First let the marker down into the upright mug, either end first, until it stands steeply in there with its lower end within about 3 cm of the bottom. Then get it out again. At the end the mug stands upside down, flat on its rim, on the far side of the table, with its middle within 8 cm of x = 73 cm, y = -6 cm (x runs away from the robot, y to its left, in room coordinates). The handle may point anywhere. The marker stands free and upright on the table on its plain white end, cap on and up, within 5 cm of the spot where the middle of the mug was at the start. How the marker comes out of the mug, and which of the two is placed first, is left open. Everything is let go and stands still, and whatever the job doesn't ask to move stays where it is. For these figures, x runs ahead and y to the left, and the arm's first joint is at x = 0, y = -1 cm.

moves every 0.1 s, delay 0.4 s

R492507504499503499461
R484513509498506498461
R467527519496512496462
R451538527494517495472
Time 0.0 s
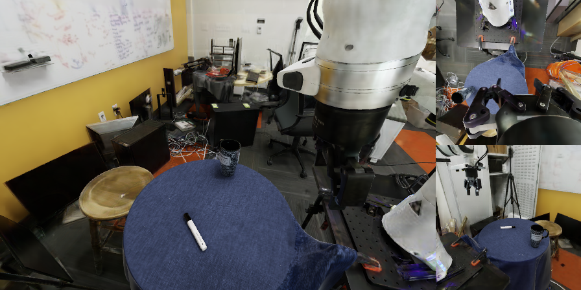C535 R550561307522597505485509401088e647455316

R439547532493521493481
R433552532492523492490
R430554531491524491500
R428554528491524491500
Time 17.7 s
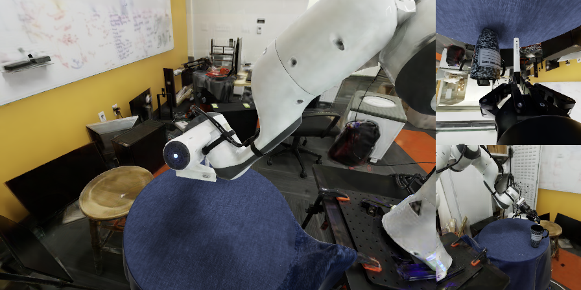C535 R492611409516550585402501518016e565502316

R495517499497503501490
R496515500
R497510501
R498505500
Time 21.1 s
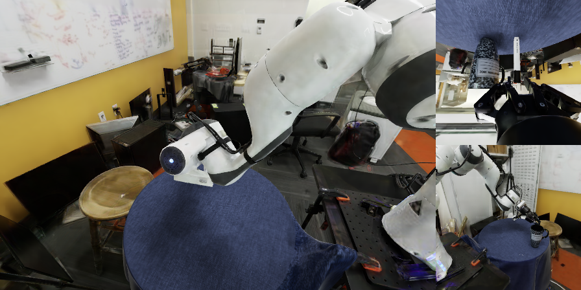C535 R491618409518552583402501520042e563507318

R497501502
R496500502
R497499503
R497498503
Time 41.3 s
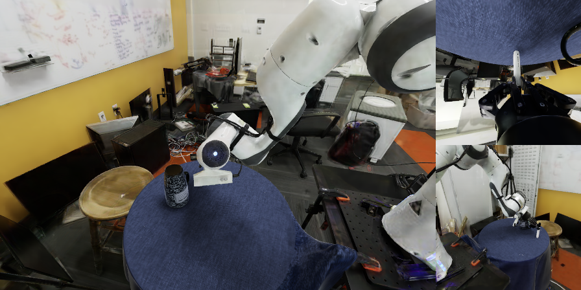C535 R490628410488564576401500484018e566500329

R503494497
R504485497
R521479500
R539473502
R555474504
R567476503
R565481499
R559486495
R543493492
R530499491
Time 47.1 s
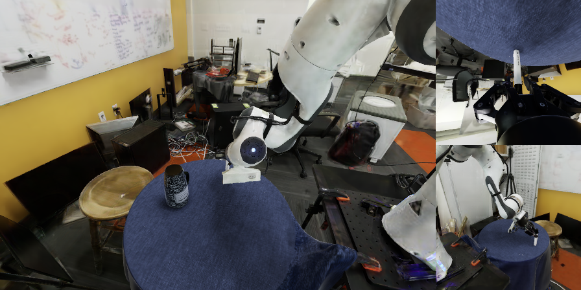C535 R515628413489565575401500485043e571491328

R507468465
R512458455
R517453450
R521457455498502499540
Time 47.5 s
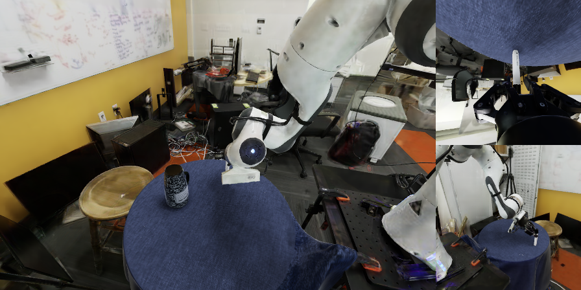C535 R514627412488565575401501484043e571491327

R523464462497502499540
R523476475497503498540
R521485486497503498535
R518491492498503498527
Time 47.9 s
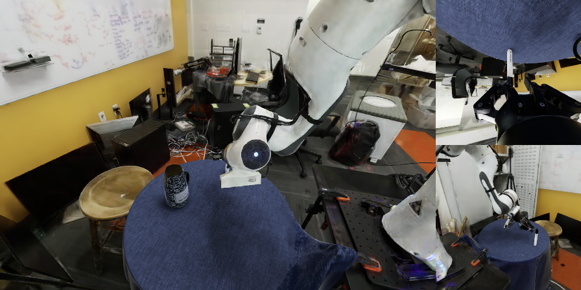C535 R512619402486563577401499483044e576484322

R515494494498503498518
R513495495498503498510
R512495495498502498500
R510494495
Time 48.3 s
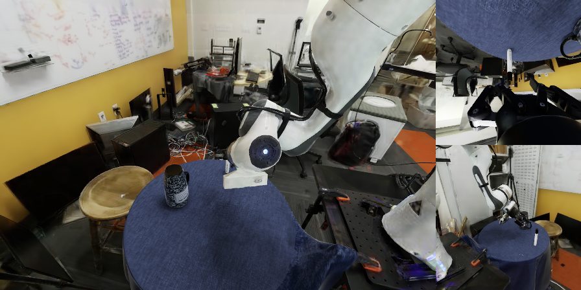C535 R514613395486563576402499483075e582477320

R507495496
R504496497
R502498498
hold
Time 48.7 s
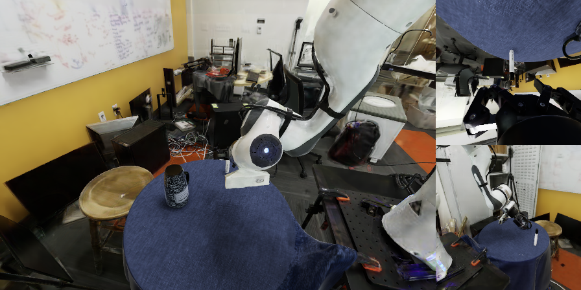C535 R516613395488564576401500484088e583476320

hold
R498502501
R498502502
R498502502
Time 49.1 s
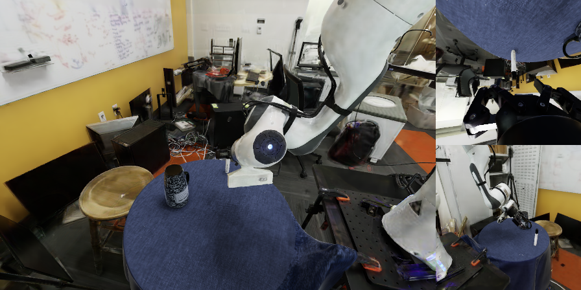C535 R518611394488565575401500485088e585474321

R498502502
R498502502
R498502502
R498502502
R498502502
R498502502
R498501502
R497501501
R498500501
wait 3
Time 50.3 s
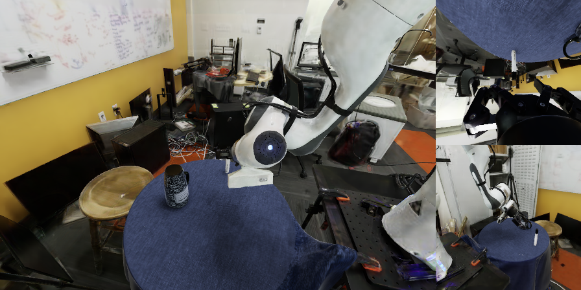C535 R518611394489565575401501485088e585475320

hold
hold
hold
hold
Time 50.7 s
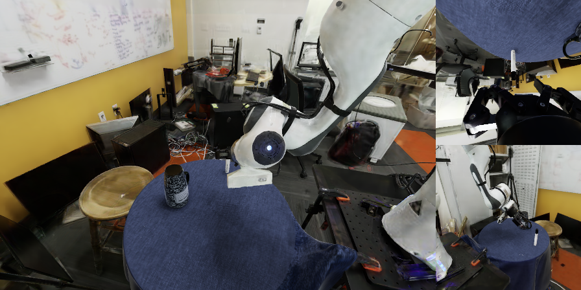C535 R517611394488565575401501484088e585475320

hold
hold
hold
hold
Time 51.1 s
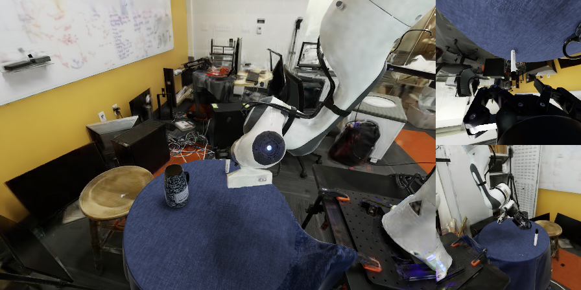C535 R517611394488565575401501484088e585475320

hold
hold
hold
hold
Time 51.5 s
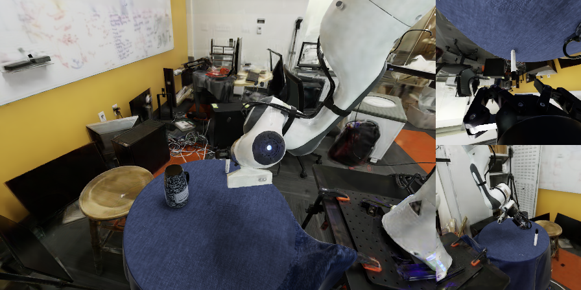C535 R517611394489565576401500485088e585475320

done
